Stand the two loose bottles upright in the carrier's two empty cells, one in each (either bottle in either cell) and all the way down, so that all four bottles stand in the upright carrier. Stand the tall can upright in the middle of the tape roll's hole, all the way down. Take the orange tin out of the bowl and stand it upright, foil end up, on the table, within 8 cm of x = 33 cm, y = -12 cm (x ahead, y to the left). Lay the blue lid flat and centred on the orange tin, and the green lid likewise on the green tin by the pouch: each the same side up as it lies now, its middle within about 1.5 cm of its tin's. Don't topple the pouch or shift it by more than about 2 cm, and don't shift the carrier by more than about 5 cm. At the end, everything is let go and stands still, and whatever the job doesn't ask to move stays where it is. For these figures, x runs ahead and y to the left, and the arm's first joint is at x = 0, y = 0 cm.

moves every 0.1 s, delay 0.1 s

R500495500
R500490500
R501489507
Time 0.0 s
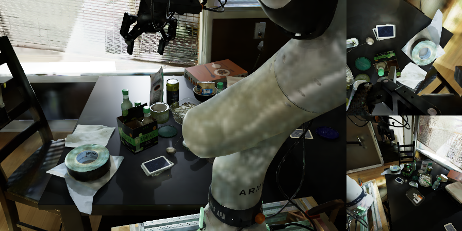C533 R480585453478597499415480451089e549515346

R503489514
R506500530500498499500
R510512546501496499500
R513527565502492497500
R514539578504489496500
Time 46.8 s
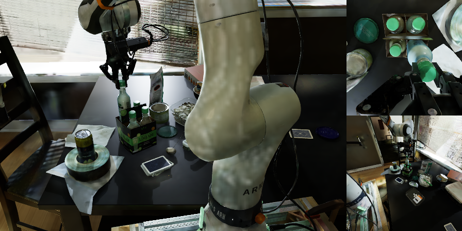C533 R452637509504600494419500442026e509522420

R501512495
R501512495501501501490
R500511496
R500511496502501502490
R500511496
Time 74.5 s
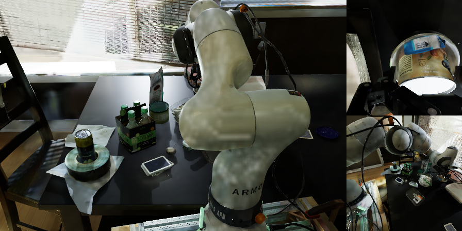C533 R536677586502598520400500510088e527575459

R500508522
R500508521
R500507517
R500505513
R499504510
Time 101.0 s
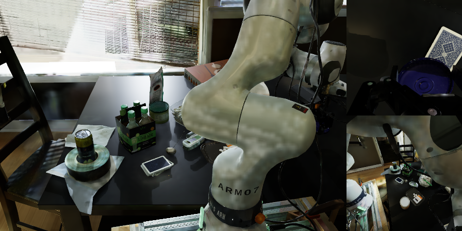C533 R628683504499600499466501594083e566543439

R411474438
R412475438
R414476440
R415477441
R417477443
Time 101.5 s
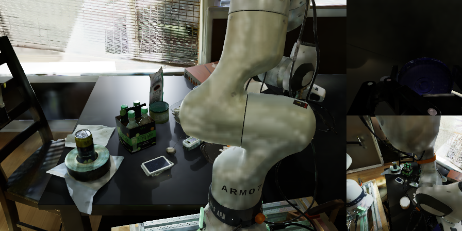C533 R600678486498600498467501594083e553526428

R418479444
R419480446
R425484450503501498490
R430488454503501499490
R442496462503501499490
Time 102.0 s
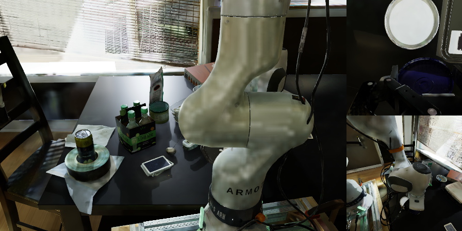C533 R570674467499600497467503594083e542514413

R452502469503501499490
R468511481503501499490
R480519490503501499490
R490519498
R499520502
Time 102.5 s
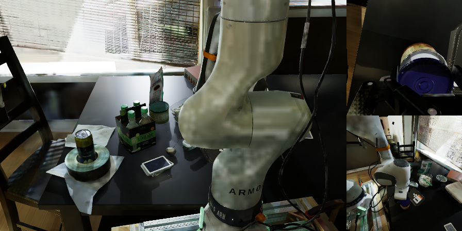C533 R553677456498600499468500595083e538512408

R505516503
R506511505
R505507507
R504505509
R503504509
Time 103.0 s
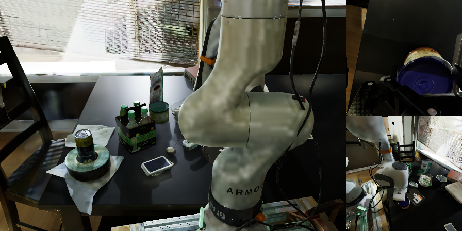C533 R553680455499600498468501595083e538514413

R503504509
R503504507
R502504505
R501503502
hold
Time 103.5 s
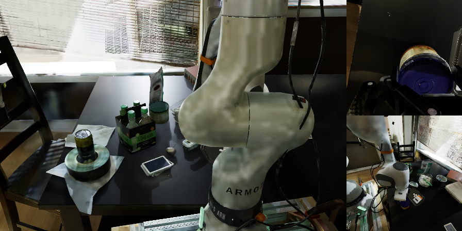C533 R554681457499600500468500595083e539515414

hold
hold
R500498500
R500498500
R500498500
R500498500
R500498500
R500498500
R500498500
R500498500
R500498500
R500498500
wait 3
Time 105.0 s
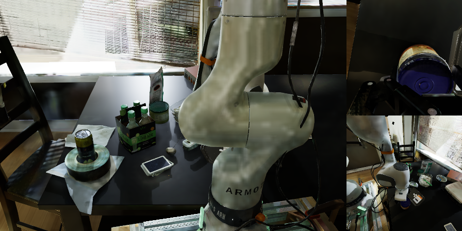C533 R554681457499600500468500595083e539515415

R500500498
R500500498
R500500498
R497500496
R494500495
R494500495
R494499497
R494499499500500500514
R495499500500500500506
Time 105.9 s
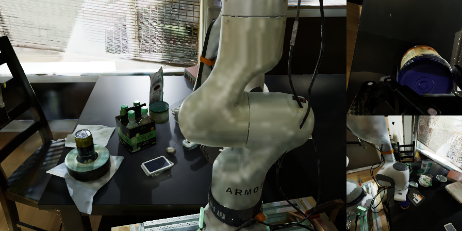C533 R554681456499600500468500595083e539515415

R495500500500500500506
R495500500
R495500500
R496500500
R498500500
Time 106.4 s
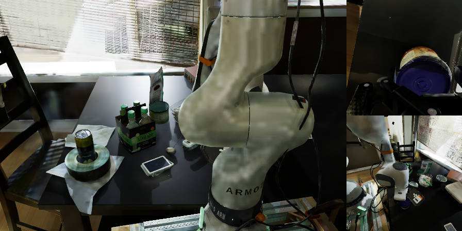C533 R553681456499600500467500594089e538515415

hold
hold
hold
R497496499
R493492497
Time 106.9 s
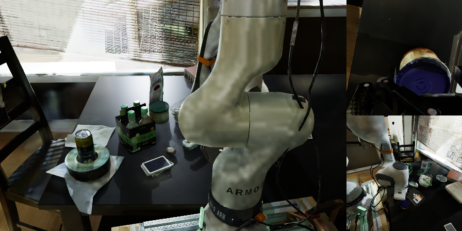C533 R553681456499600500468500595089e538514413

R487486495
R483481494
R482468494
R484456493
R488443494e533481398
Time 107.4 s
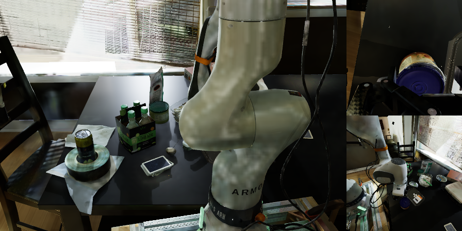C533 R548676456500600499468501595089e536512405

R493432494e535486381
R497433497
R500439497503500501500
R503458496
R506474496
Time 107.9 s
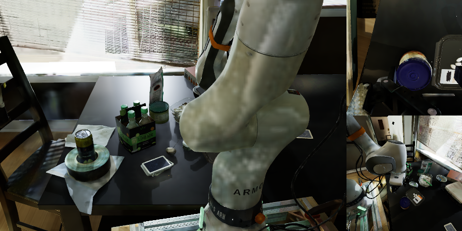C533 R544656455498600498468501595089e545507376

R507492496
R509504497
R510508498499500497500
R511507500499500497500
R512505502500500496500
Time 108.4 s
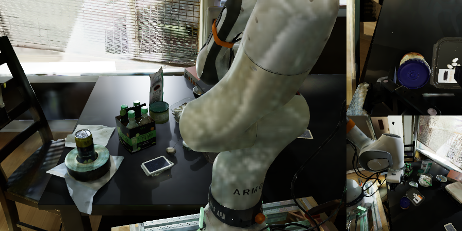C533 R543652454496600500468499595089e547509366

R512505503500500496500
R512505503500500496500
R512505504500499497500
R511504504
R508503503
